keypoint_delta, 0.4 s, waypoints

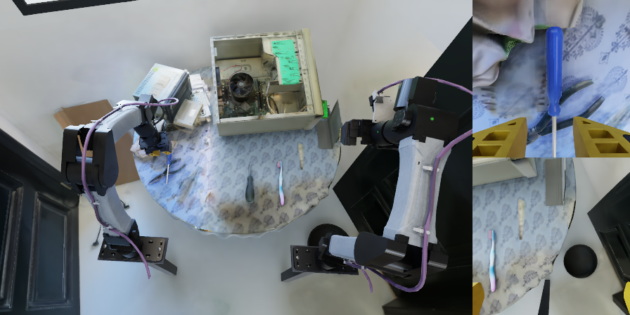R 366 565 392, 4 87 49, 100 -1 -7, 93. L -254 820 488, 17 99 1, 98 -17 9, 29. Camera 886, 2 87 50, 100 -3 0

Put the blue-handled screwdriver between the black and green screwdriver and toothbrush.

R500500500 L510548499505499505496501505
